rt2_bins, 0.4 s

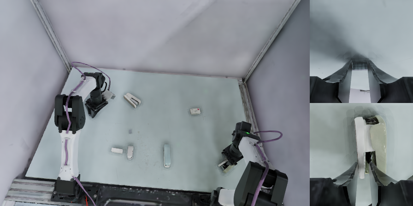R 198 -379 37, 4 -22 -97, -82 -56 9, 18. L 410 338 12, -16 12 -98, -60 -80 0, 23. Camera -84 -28 938, 54 2 -84, 7 -100 2

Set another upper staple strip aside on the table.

0 127 129 141 128 128 128 255 128 128 129 128 128 128 255
